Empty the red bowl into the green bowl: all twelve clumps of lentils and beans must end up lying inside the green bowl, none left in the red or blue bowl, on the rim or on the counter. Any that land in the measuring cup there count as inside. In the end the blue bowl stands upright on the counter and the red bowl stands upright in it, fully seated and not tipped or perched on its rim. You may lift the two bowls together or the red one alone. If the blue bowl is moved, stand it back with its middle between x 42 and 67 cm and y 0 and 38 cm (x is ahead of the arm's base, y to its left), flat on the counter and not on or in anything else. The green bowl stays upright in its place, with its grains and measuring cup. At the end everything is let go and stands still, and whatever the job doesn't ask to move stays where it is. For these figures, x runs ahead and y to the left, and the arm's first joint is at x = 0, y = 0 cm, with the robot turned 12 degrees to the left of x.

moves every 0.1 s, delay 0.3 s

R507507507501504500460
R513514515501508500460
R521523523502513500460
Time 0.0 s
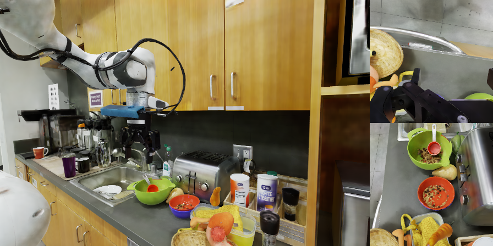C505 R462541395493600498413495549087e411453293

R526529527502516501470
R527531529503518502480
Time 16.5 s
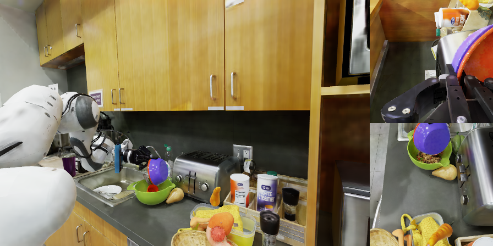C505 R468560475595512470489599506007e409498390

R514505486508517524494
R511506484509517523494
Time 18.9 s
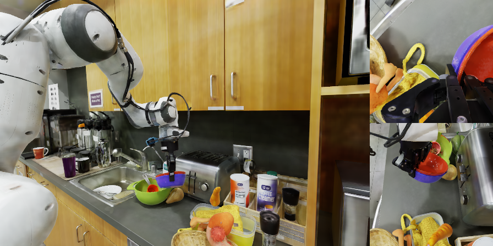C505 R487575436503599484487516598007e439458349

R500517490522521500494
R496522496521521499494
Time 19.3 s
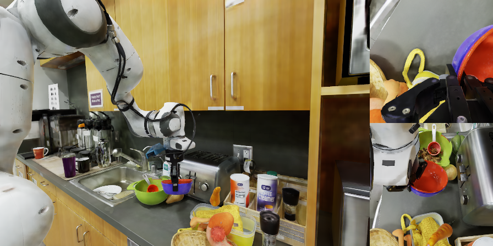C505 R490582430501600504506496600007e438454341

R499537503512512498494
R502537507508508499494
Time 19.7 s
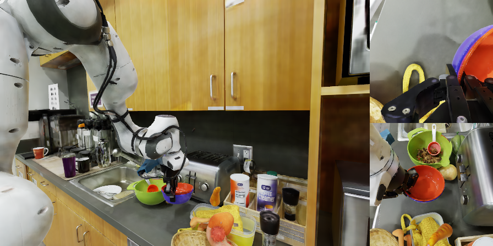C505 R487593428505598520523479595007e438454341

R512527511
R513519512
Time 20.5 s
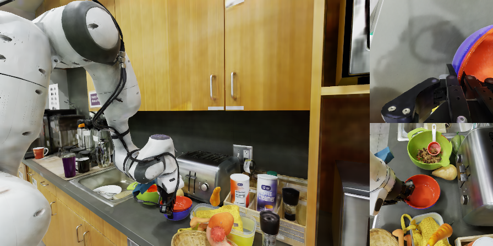C505 R485607426507597523526476594007e443459351

R513508515
R513507515
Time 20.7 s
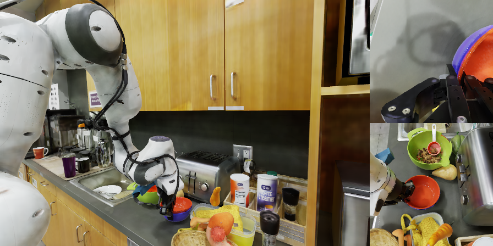C505 R485608426507597523526476594007e443460351

R512507515
R512505515
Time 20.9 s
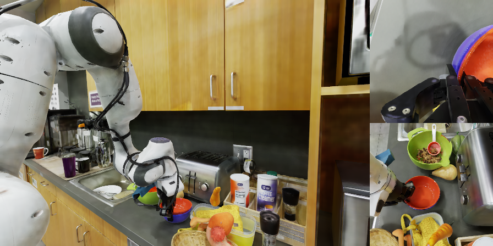C505 R485609426507597523526476594007e444460352

R512504515
R512502515
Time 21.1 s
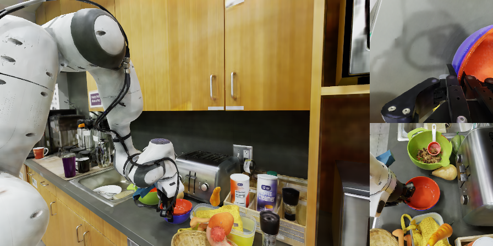C505 R485610426507597523526476594007e444461353

R512502515
R512502515
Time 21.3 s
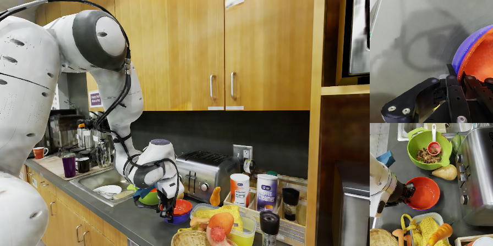C505 R485611427507597523526476594007e445461353

R512502514
R511502512
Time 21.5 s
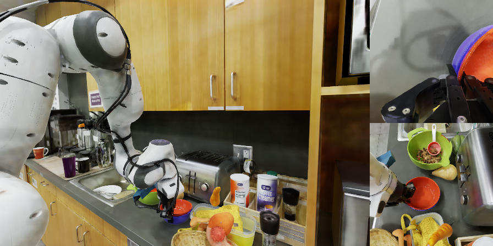C505 R485611427507597523526476594007e445461353

R508502509
R504501505
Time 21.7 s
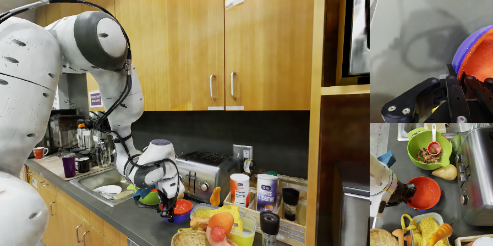C505 R486611428507597524526475593007e445462354

R500500502
R498500499
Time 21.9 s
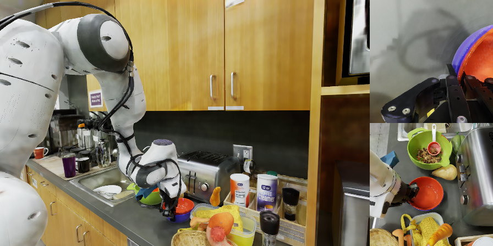C505 R488611430507597524526475593007e446462355

R498500498
R498500498
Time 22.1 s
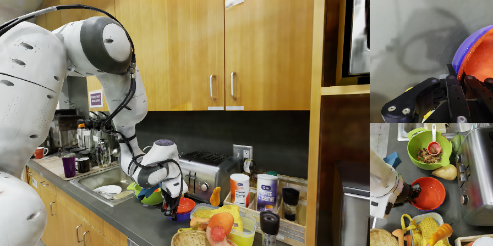C505 R489611431507597525526474593007e447463355

R498500497
R498500497
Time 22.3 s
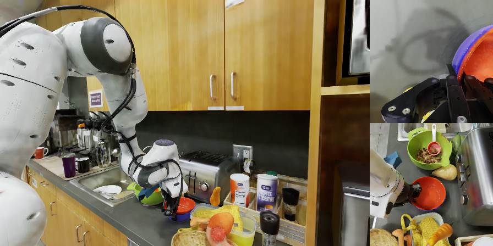C505 R489611431507597525526474593007e447463356

R498500497
R498500497
R498500497
R498500497
R498499497500500500527
R498499497500500500527
R498499497500500500525
R501497499500500500516
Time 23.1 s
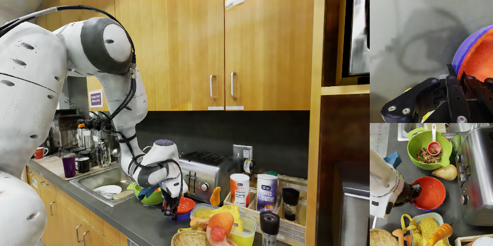C505 R489611431507597525526474593008e447463356

R502490499501500500506
R502483498
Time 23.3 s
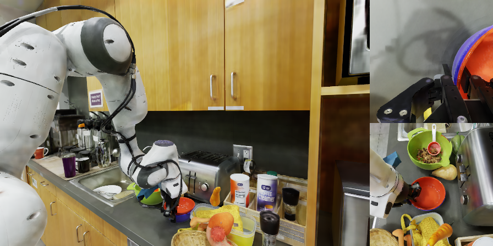C505 R488612430507597524526475593027e447463356

R499464493
R496448487
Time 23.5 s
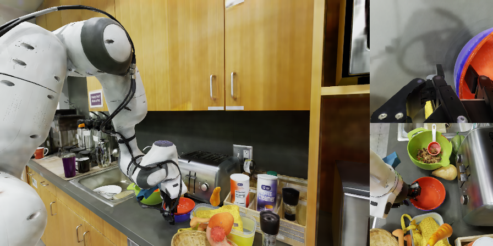C505 R488612430507597524526475593033e447463355

R493436482499500501506
R491429478499500501506
